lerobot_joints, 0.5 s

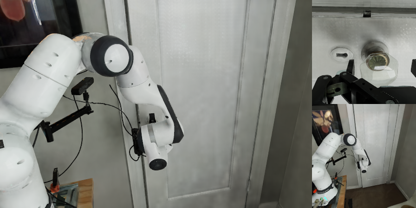R joints 24 43 3 -123 126 99 -80, 461 473 127, 18 98 2, -2 -2 100, 85. Camera 265 -498 647, 21 90 -39, 97 -25 -6
{"j1.pos": 24.4, "j2.pos": 42.9, "j3.pos": 3.3, "j4.pos": -122.6, "j5.pos": 125.6, "j6.pos": 99.0, "j7.pos": -79.6, "grip.pos": 100}

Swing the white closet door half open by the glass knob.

{"j1.pos": 24.3, "j2.pos": 43.0, "j3.pos": 3.2, "j4.pos": -122.3, "j5.pos": 125.3, "j6.pos": 100.5, "j7.pos": -78.0, "grip.pos": 18}
